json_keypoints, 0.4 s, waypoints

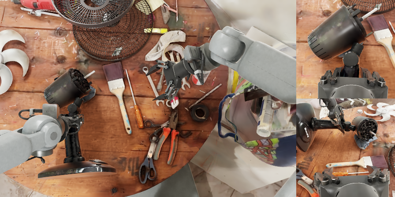R 480 -140 180, 3 69 -72, 100 -3 0, 89. L 481 132 88, 37 -19 -91, -31 -95 7, 45. Camera 162 -40 1202, 27 -8 -96, -28 -96 0
{"right": {"points": [476.6, -223.0, 266.7, 425.1, -138.1, 180.1, 534.1, -141.7, 180.3]}, "left": {"points": [435.7, 154.7, 196.6, 470.3, 101.1, 89.8, 490.8, 163.1, 85.4]}}

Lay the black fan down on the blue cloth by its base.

{"right": {"points": [476.7, -222.9, 266.8, 425.1, -138.0, 180.0, 534.5, -141.8, 180.4]}, "left": {"points": [437.9, 152.0, 196.8, 479.1, 119.1, 88.5, 485.4, 138.0, 87.0]}}
